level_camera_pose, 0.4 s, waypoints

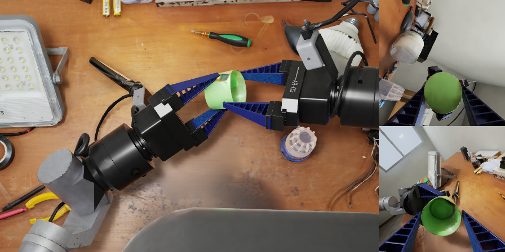R 37 722 231, -96 21 20, 28 51 81, 72. L 15 735 235, 81 -10 58, -39 -83 40, 58. Camera 880, -5 97 23, 100 5 0
R509680308404521520528551581072 L504684309581490558461417540058

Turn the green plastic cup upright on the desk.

R508681308404522519528551581023 L504683309581489557462416539018
